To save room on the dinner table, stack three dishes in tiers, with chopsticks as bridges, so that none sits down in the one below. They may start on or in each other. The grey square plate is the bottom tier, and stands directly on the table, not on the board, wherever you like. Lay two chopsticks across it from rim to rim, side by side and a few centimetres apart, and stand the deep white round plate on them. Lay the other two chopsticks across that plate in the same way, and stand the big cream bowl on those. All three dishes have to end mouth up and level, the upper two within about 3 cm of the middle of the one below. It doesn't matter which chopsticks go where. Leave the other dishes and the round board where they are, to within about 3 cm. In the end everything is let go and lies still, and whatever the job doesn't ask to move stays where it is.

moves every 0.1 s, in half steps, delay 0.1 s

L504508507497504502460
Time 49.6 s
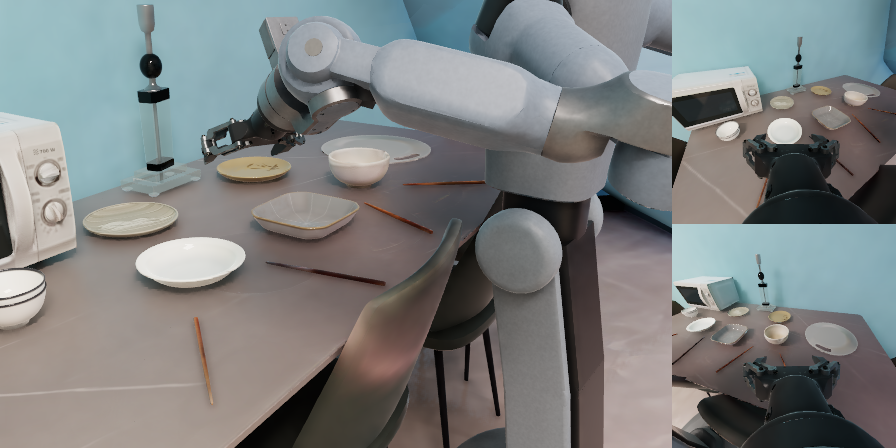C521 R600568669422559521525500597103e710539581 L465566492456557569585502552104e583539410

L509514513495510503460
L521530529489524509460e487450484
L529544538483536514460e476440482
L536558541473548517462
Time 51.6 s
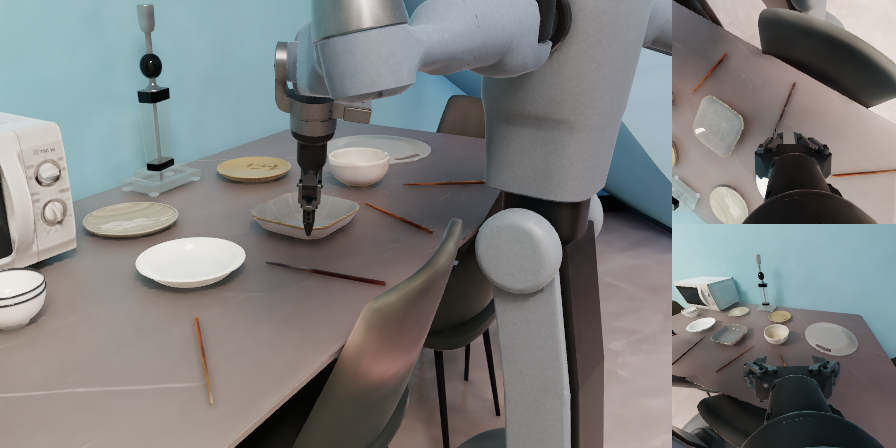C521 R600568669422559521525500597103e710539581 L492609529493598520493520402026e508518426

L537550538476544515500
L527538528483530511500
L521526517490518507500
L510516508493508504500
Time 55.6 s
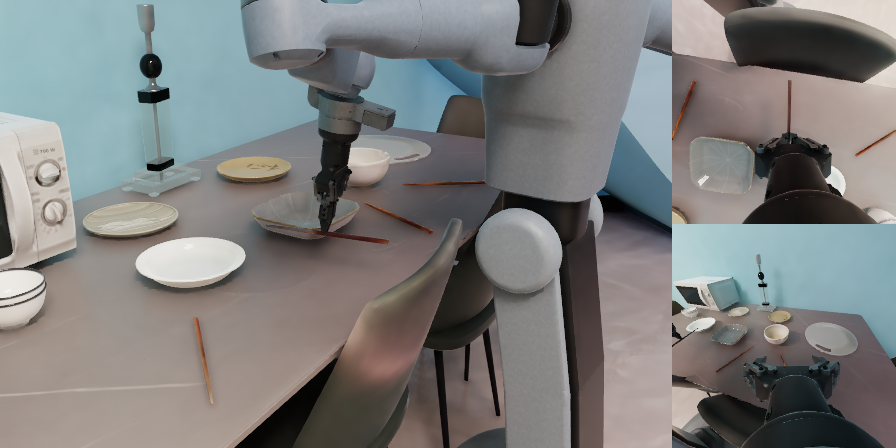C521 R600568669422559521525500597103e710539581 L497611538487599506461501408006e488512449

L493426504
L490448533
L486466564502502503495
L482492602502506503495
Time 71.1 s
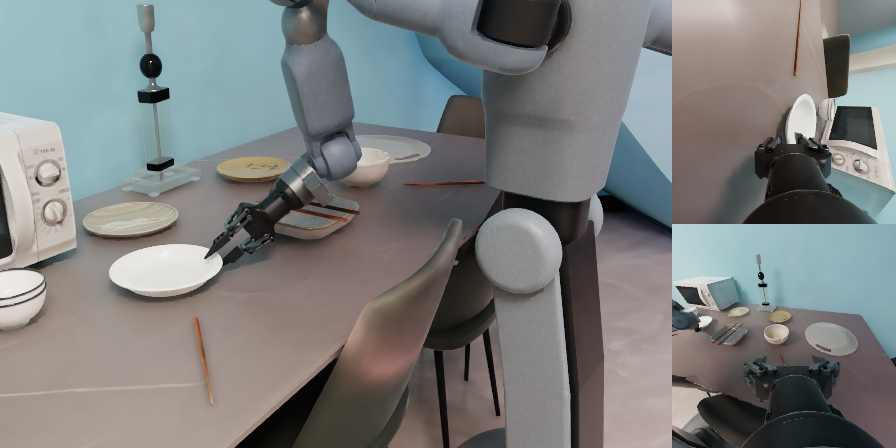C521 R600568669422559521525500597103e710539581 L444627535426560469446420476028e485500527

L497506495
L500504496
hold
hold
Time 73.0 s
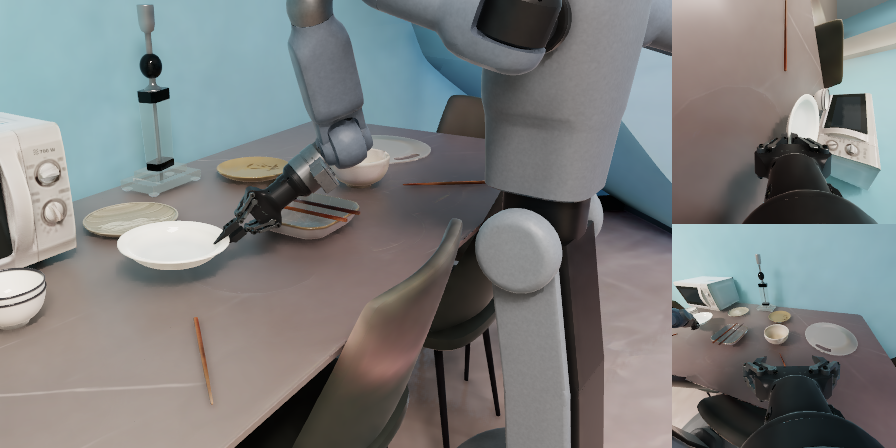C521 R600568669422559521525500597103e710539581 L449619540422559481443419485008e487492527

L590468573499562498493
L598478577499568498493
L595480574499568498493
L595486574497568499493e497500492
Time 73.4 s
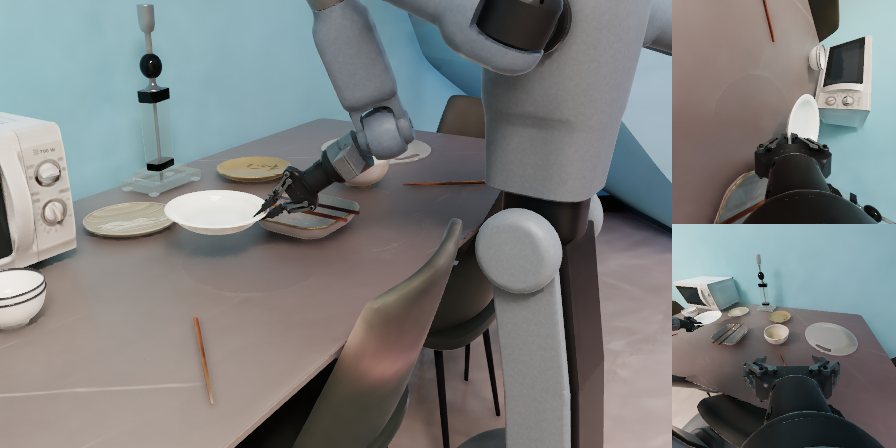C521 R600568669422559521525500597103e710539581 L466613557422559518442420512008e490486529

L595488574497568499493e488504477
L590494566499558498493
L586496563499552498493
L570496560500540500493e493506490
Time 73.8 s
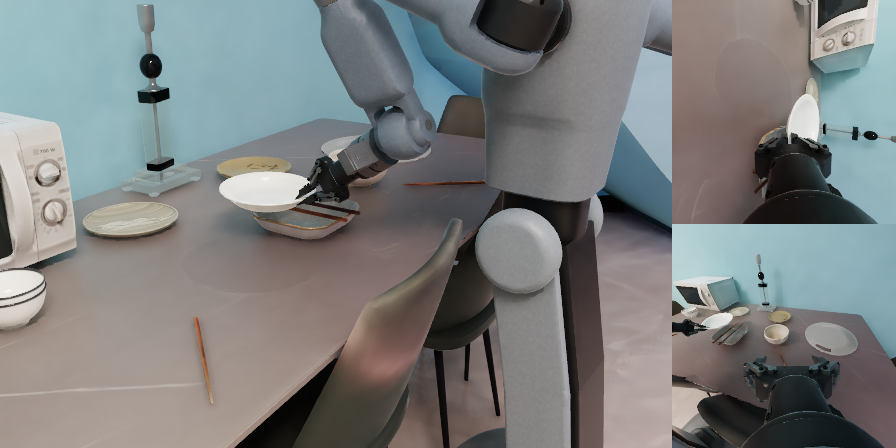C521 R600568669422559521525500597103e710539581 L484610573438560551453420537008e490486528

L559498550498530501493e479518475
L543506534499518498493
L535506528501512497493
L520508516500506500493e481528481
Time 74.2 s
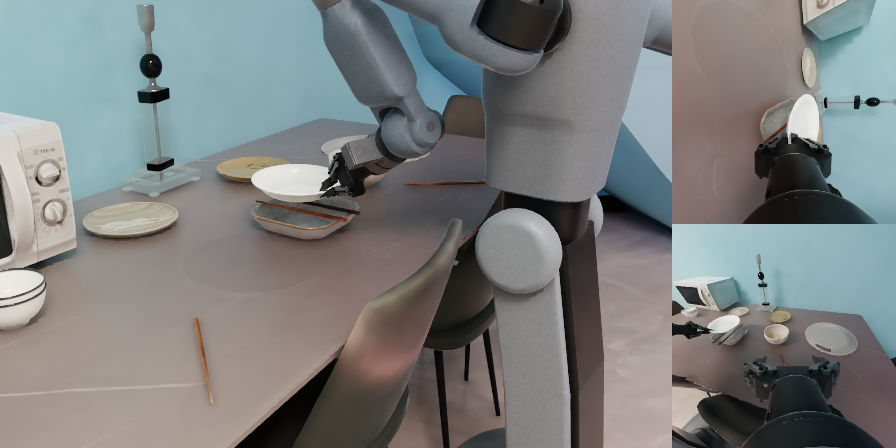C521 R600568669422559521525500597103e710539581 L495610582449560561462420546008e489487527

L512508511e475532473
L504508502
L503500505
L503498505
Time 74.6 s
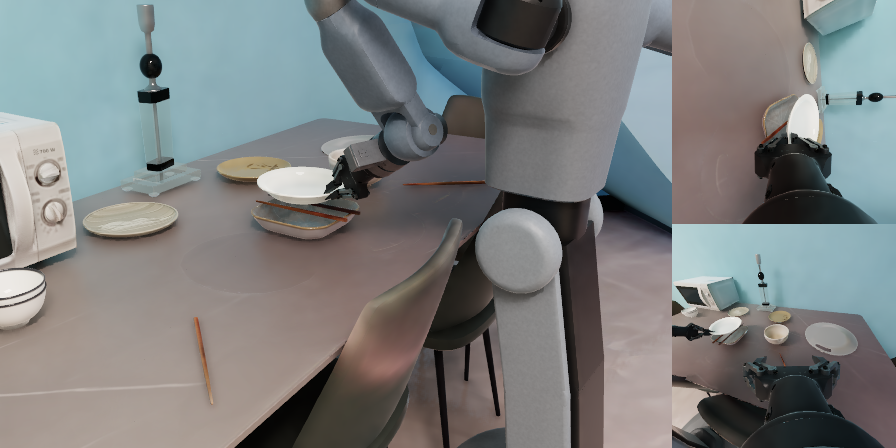C521 R600568669422559521525500597103e710539581 L496612583450560562463420547008e487491525

L503498505
L502498503
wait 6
L503508501499502498493
L504518502496500498493
L502524499
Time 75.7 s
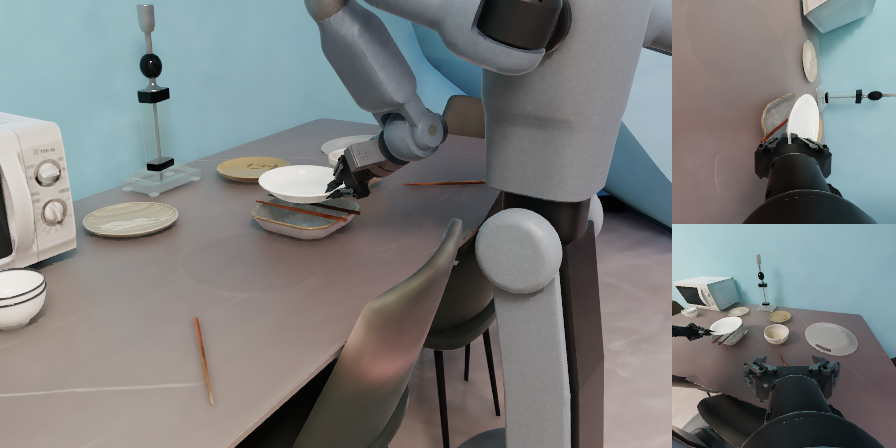C521 R600568669422559521525500597103e710539581 L497612584450560562463420547008e486492525

L504522500e492522498
L503518501e490520492
L500512500
L498504501
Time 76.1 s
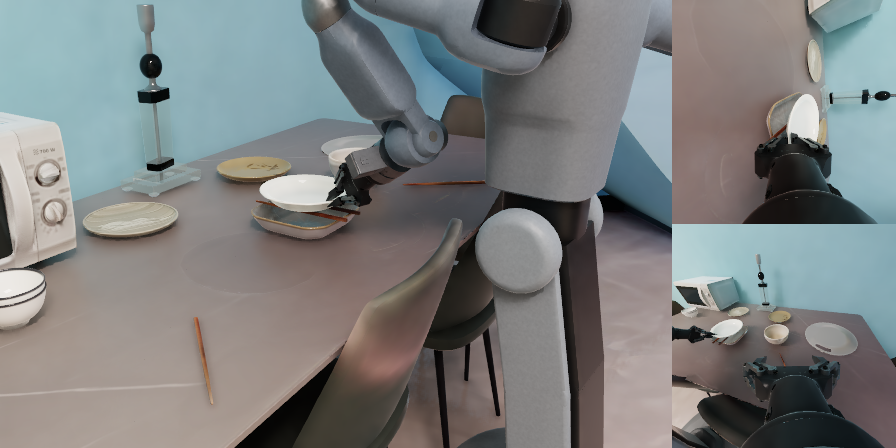C521 R600568669422559521525500597103e710539581 L498616584451562561462421548008e485496526

hold
hold
hold
L500502500499500498519
L500500500499500498519
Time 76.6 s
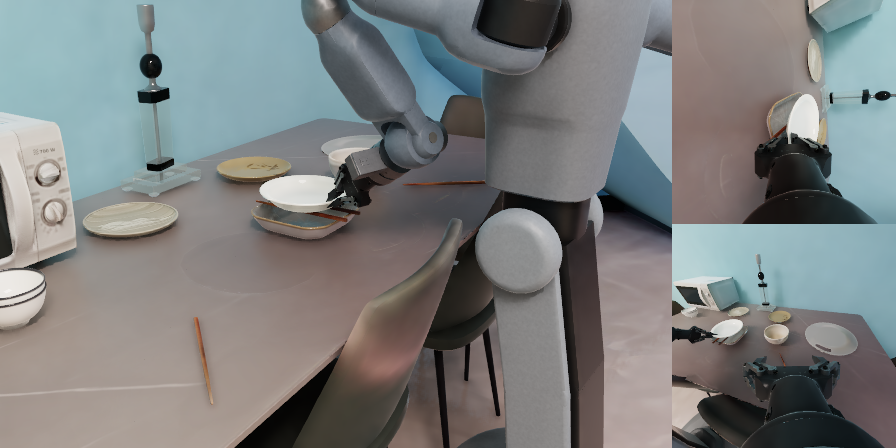C521 R600568669422559521525500597103e710539581 L498616584451561562462421548009e485496526

L501502497499500498515
L501504494
L501504494
L502504496
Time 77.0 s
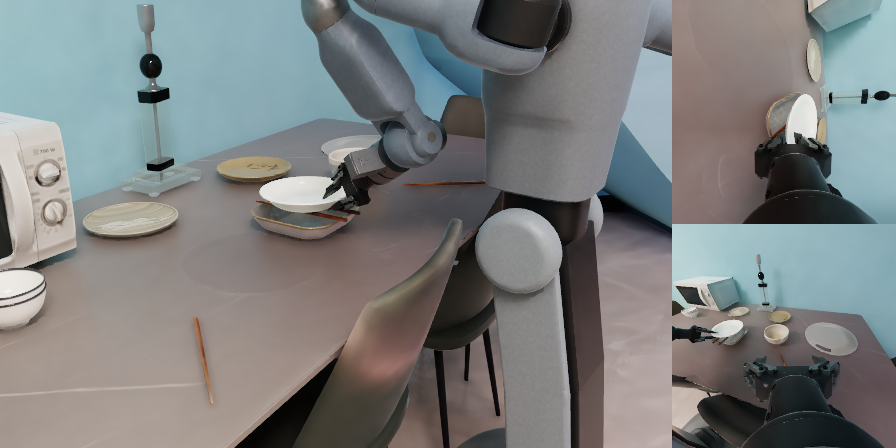C521 R600568669422559521525500597103e710539581 L497616584451561562462421548025e485496525

hold
hold
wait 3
R497512502499498498460 L506492491
R492526503501498497460 L514482484
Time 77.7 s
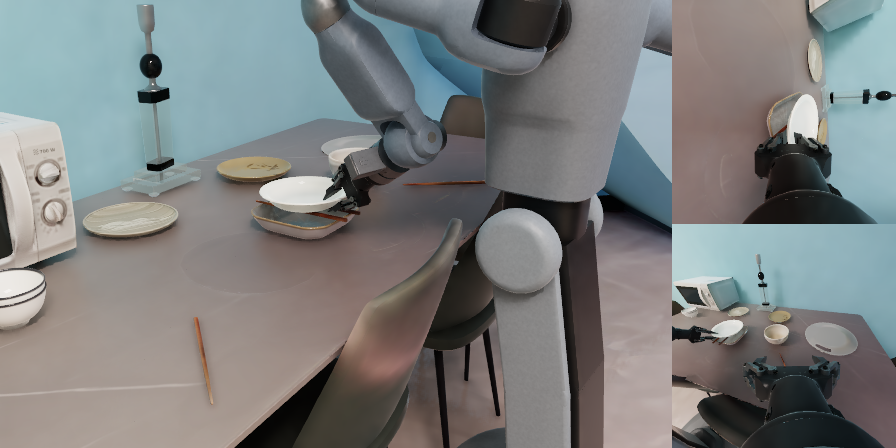C521 R600568669422559520525500597099e710538582 L498616584451562561461422548025e485495525

R481556507500492493460e508456535 L523468469501496497500
R472578508498488489460e507442559 L530460462500492493500
R468612509497480481463 L528464455501474476500
R464630514496474476475 L517468453502456463500
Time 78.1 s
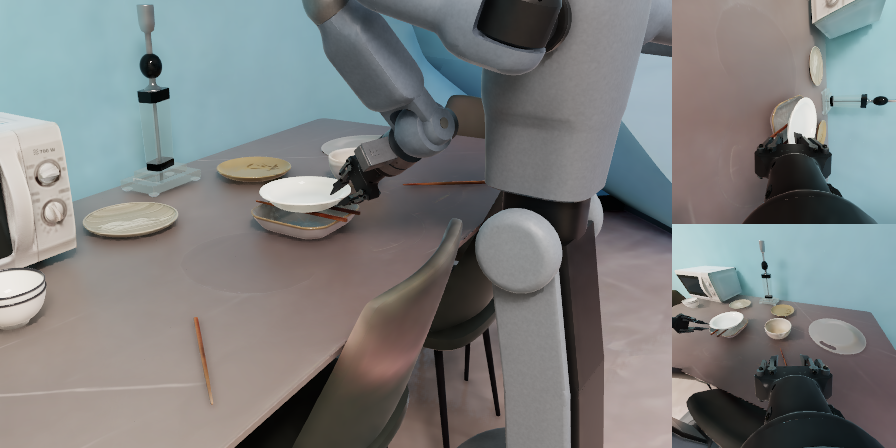C521 R595581671424564515518498598043e710532592 L502611577451565558454424546025e484492519

R460636516497472473489 L507472460505448456500e496452419
R463636519497474473500 L500478467507444455500e500454412
R468620516498478478500e441462626 L490480470508442457500
R473604517498482482500e439464608 L488486474510442456500
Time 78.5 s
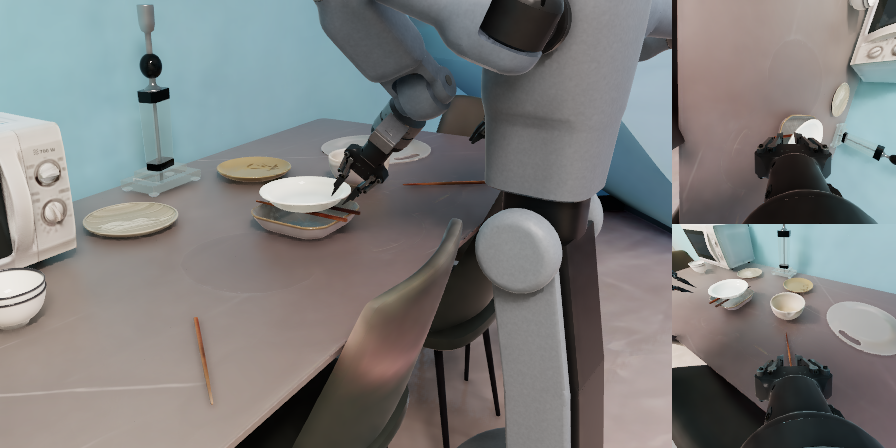C521 R587607674435576500498498600025e703525617 L503607566455580540419444519025e483485502

R483576511499490487500 L484488479512442456500
R491554508500496493500 L480490484513440458500
R494528506 L480492484513440458500
R498516504 L481492486513440458500
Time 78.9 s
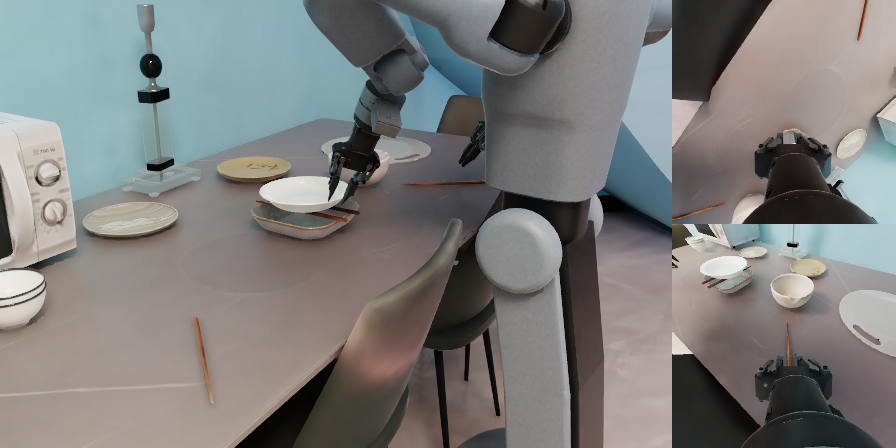C521 R583620675441580496491499600025e694521631 L502606561469591529406474478025e483486480

R499506503 L480492484513440458500
L481492486514440460500
L480492484513438461500
L482492483512438459500
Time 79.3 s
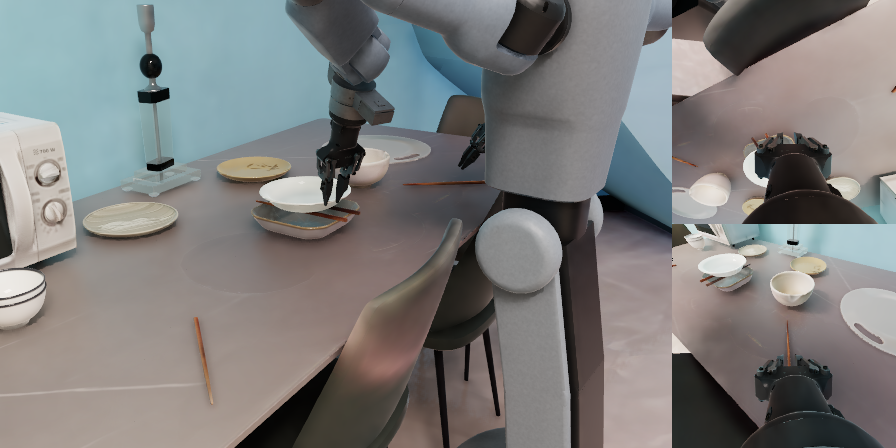C521 R583622676441581496491499600025e693520632 L500605557486595527422506438025e487491461

L479492485514438460500
L480494484514438460500
L484498482513440458500
L482496483513440458500
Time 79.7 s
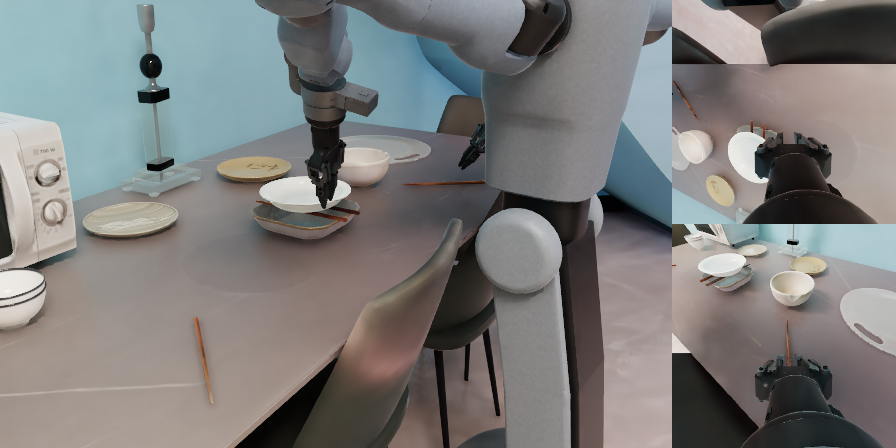C521 R583622676441581496491499600025e693520632 L498604553503594533462532413025e493499444

L482496483516440459500
L483498485519442456500e558566424
L486500485522442457500
L486500485522442457500
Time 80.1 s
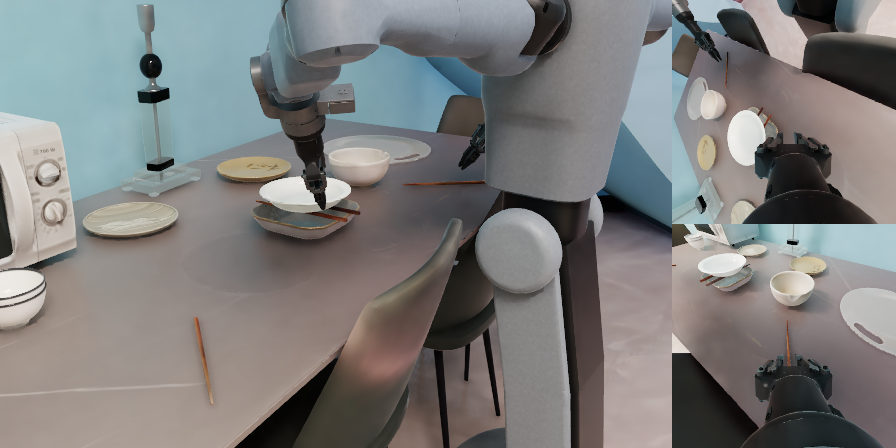C521 R583622676441581496491499600025e693520632 L496603550515586549513548413025e504511430

L491498487527444457500
L490502485528444458500
L492504484526442459500
L493502485526442459500
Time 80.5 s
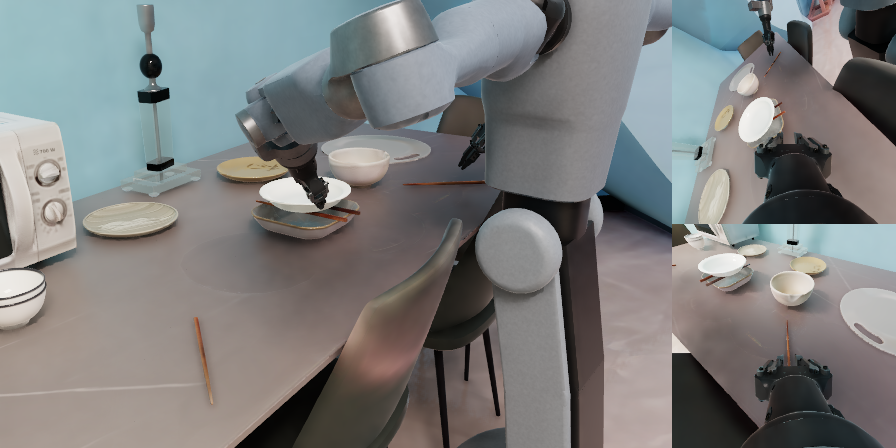C521 R583622676441581496491499600025e693520632 L493602548514569571560551439025e521524417

L496500486526442459500
L496502486525442458500
L495500484522444457500
L495500482519444456500
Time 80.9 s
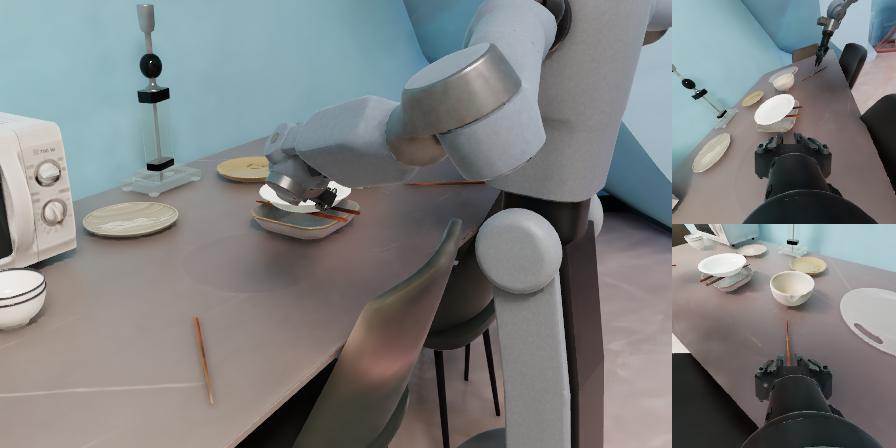C521 R583622676441581496491499600025e693520632 L491601545498552585592535481025e541533410

L494498480518444455500
L496498479518444455500
L493498478516444454500
L495498477515444453500
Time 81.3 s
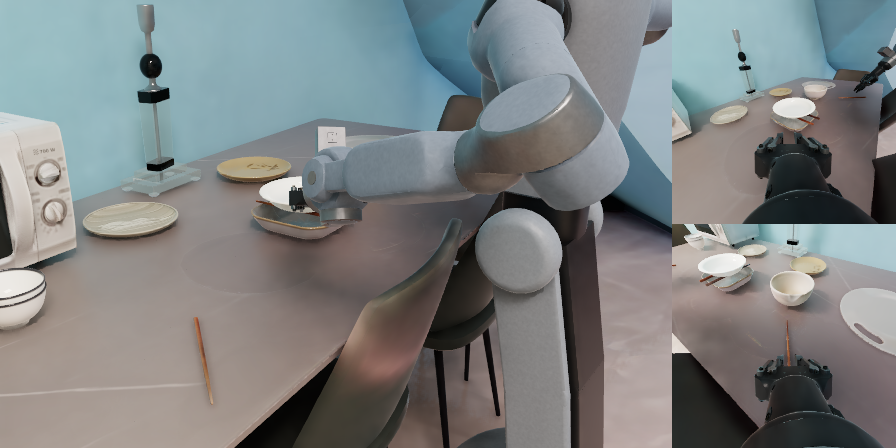C521 R583622676441581496491499600025e693520632 L488601540476545586597503525025e560539408

L492494477512446452500
L492494477512448452500
L488490474513448454500
L485488474513448451500
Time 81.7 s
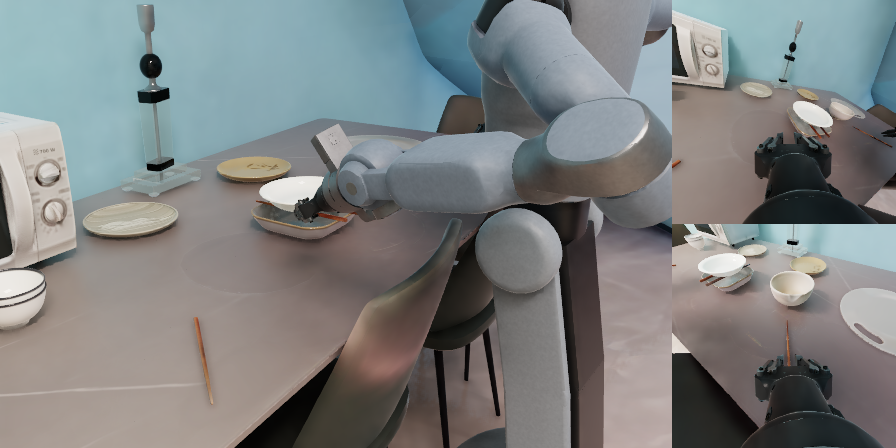C521 R583622676441581496491499600025e693520632 L486602534460550577573467560025e576545411

L484488472515452453500e532518513
L482486471515454457500e512502504
L483494466515456457500
L481490467519458459500
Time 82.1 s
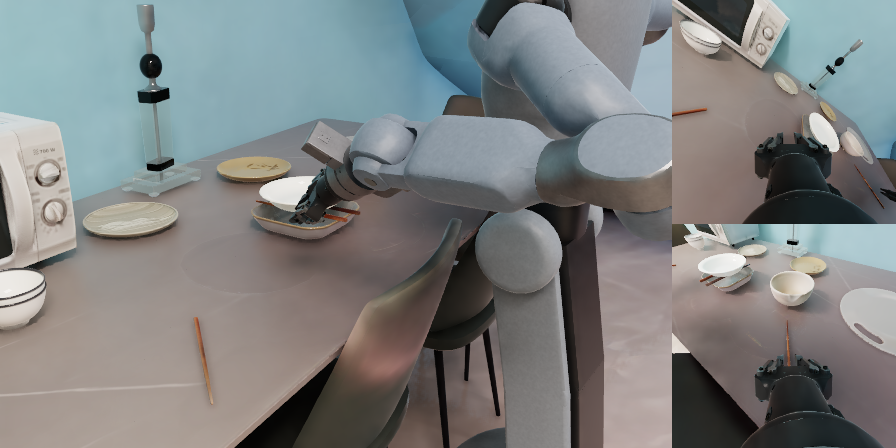C521 R583622676441581496491499600025e693520632 L483601528453558567531440574025e583549414

L476490463522458460500e502494499
L473490458524458460500e496482491
L476498451523460461500
L472496446526460462500
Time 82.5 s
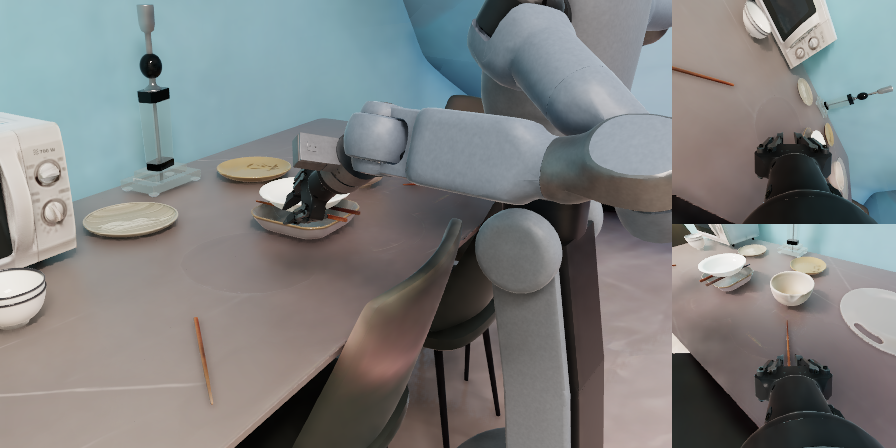C521 R583622676441581496491499600025e693520632 L480599521452562563489425565025e585550415

L476496456520470473500
L477496465514478484500
L487498480509486492500
L490500485505492497500
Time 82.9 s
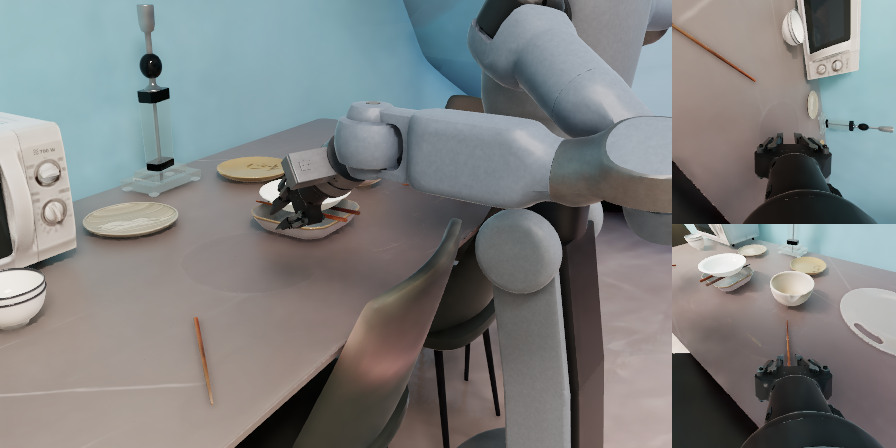C521 R583622676441581496491499600025e693520632 L477599514452562562464422550025e588551416

L493500493
L495498496
L497498499
L497498499
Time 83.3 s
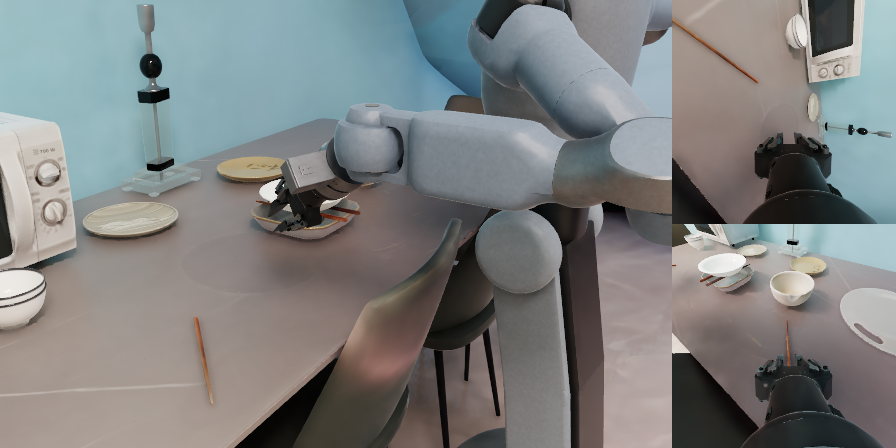C521 R583622676441581496491499600025e693520633 L476599513451562562462421548025e589551416

L496498498
L496498498
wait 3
R493508500
R486518500
R473536498
R466550498
R475542497
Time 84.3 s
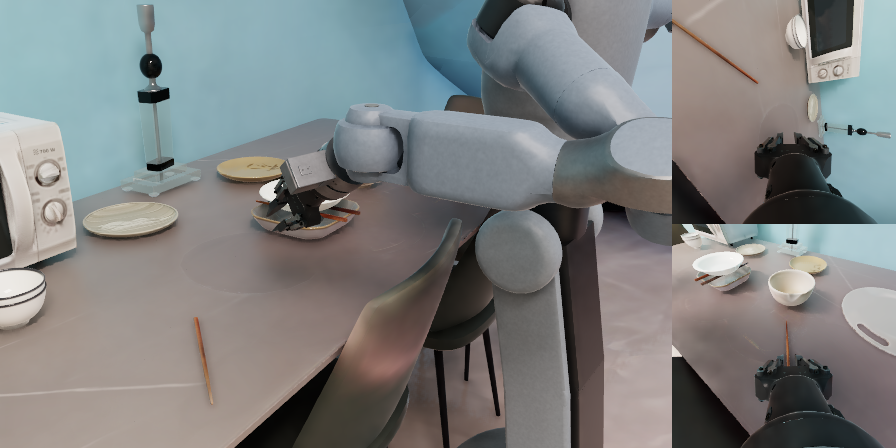C521 R578627676440580496492498600025e689519637 L476599512451562562462421548025e589551416

R489532498
R494522499
R496514498
R501508497
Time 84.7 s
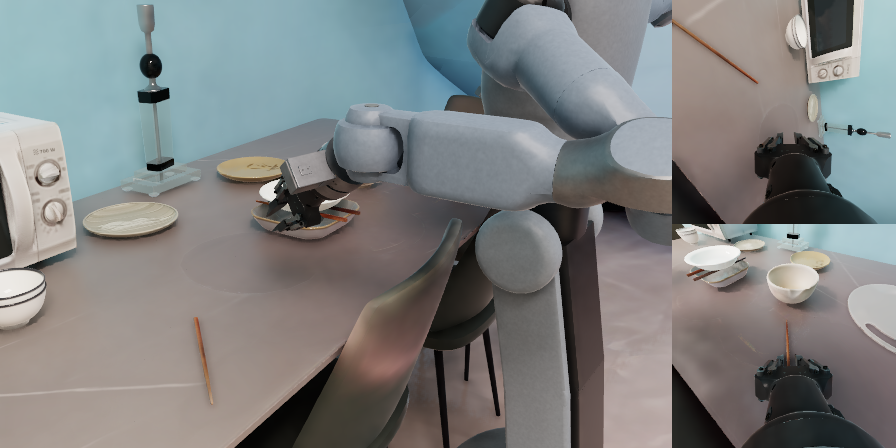C521 R575632676441580496491499600025e682516644 L476599512451562562461421548025e589551416

R502504499
R502502499
hold
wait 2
R502502499499498498475
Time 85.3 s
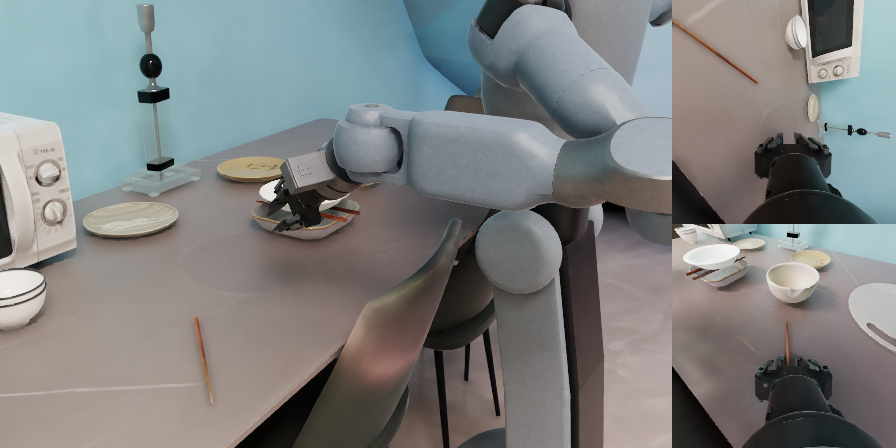C521 R574632676441581496491499600025e681516644 L476599512451562562461421548025e589551416

R502504499499498498475
R501502502500500500485
R502502499500500500495
R502502499500500500495
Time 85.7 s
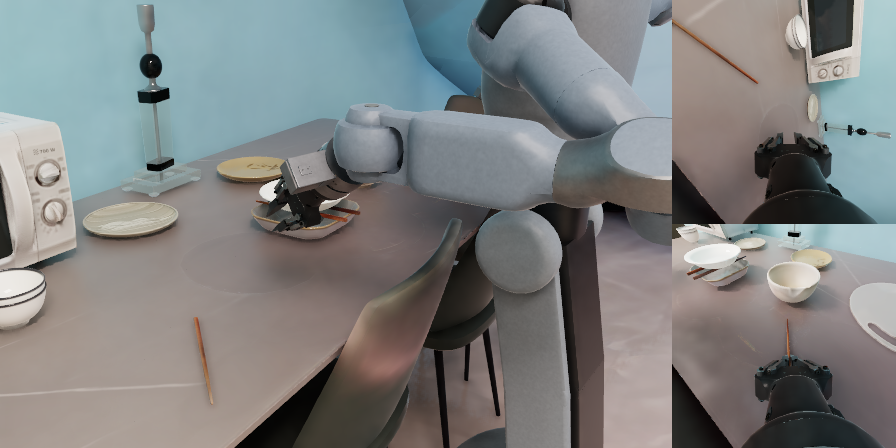C521 R574633676441581495490499600006e681516644 L476599512451562562461421548025e589551416

R502502499500500500495
R502488499
R502474499
R496448500
R493430500
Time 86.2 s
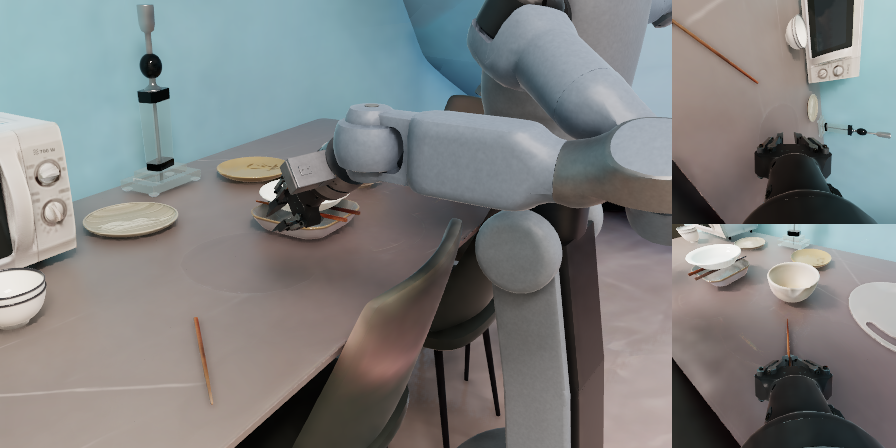C521 R576630675442581495491499600006e684517642 L476599512451562562461421548025e589551416

R491422501
R491422501
R477428491
R466436481501496502495
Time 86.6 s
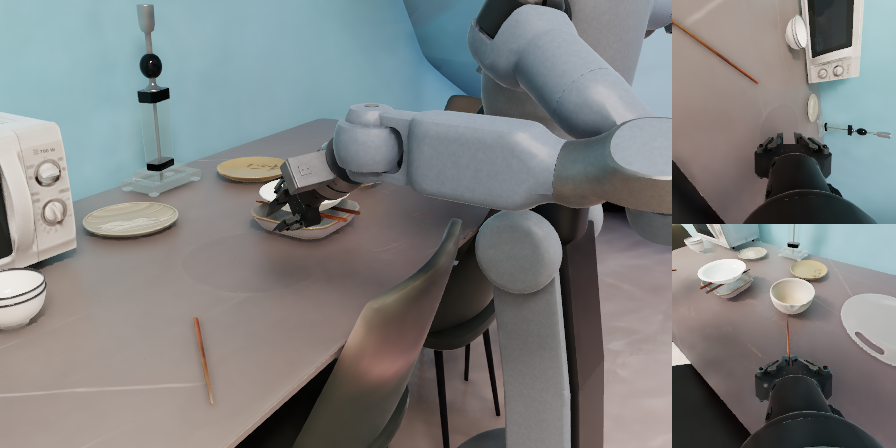C521 R575616675442581495491500600006e690520637 L476599512451562562461421548025e589551416

R435450451501488502495
R413460435501486502495
R393470412501482502495
R389478410501480502495
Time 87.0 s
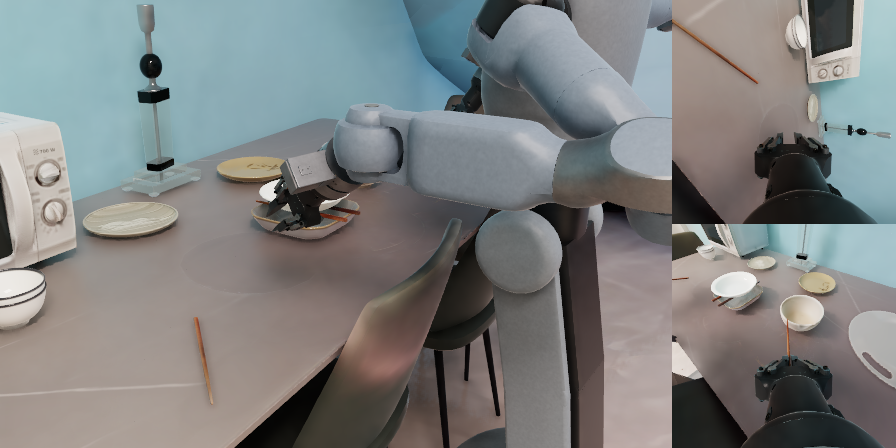C521 R562607666442581492485499599006e685518641 L476599512451562562461421548025e589551416

R388486404500476500495
R390490407500476500495
R390494407500476500495
R391494409500476500495
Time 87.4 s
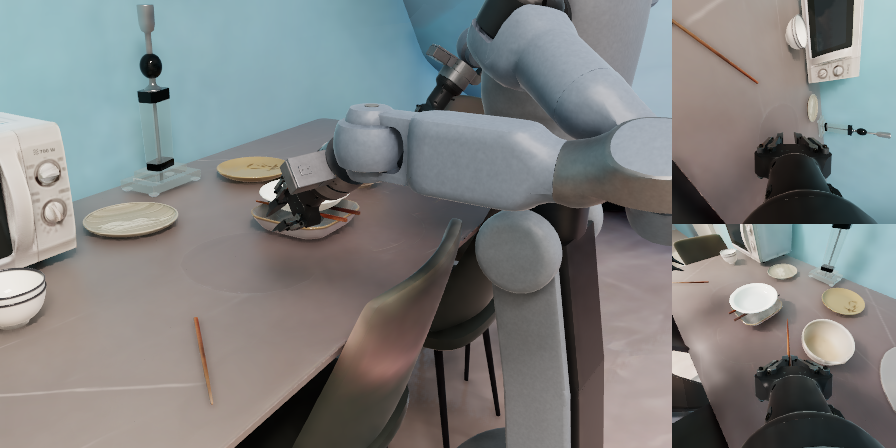C521 R539605647444581483470499595006e665511654 L476599512451562562461421548025e589551416

R390492411501476502495
R390494414501476502495
R390494414500476500495
R386492416500478500495
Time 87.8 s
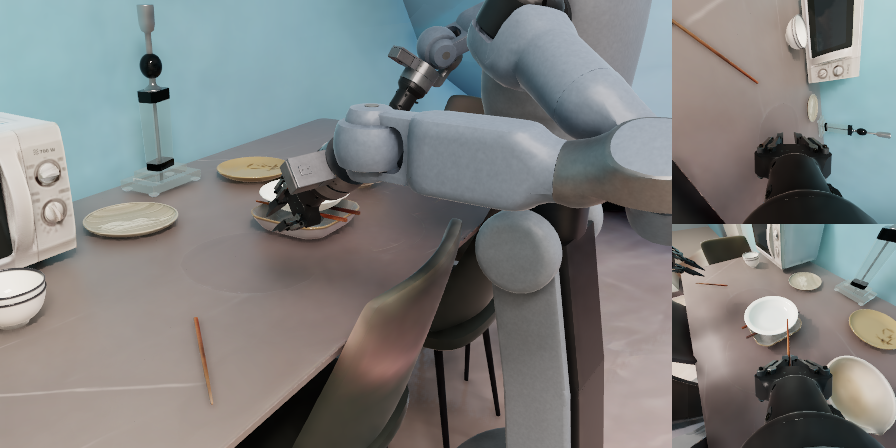C521 R517604629447581473454499589006e638505662 L476599512451562562461421548025e589551416

R386492416501480502495
R386496416501482502495e356484483
R397500426500486500495e371486476
R409502440503488501495
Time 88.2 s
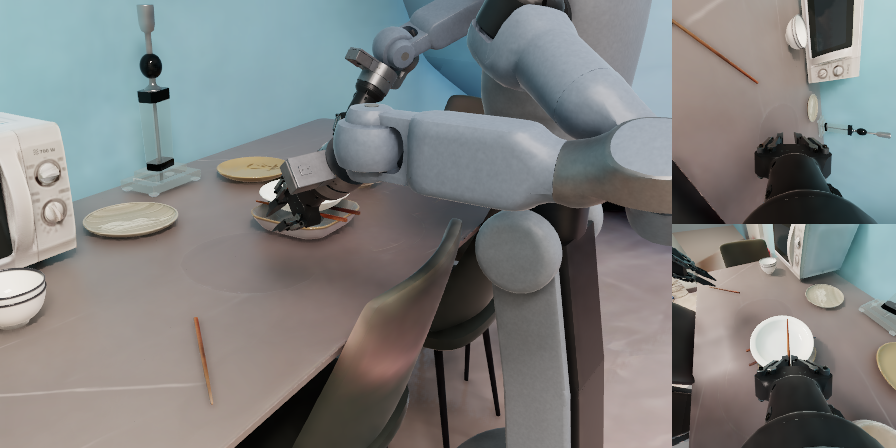C521 R495603610452581466442500582006e610503661 L476599512451562562461421548025e589551416

R435506459501494502495
R456508469
R475508487500498500495e467492486
R486506493e476486489
